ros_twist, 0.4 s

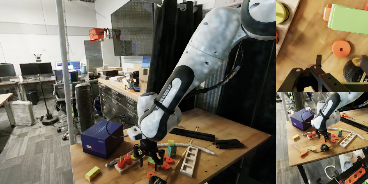R 506 64 53, -2 1 -100, -91 -41 1, 62. Camera 136 456 551, 71 -65 -26, -68 -73 -3

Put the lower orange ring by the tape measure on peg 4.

twist: {linear: {x: -0.006, y: 0.000, z: -0.065}, angular: {x: 0.00, y: 0.00, z: 0.00}}
gripper: {position: 0.061}
